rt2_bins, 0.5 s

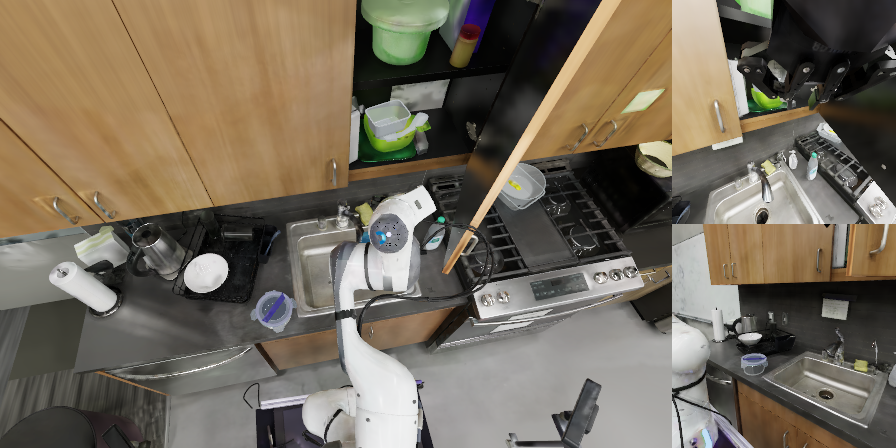R 438 -211 815, 65 -34 -68, -47 -88 -1, 35. Camera -89 51 1576, 54 -9 -84, -17 -99 0

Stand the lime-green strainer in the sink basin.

0 169 112 137 128 127 134 155
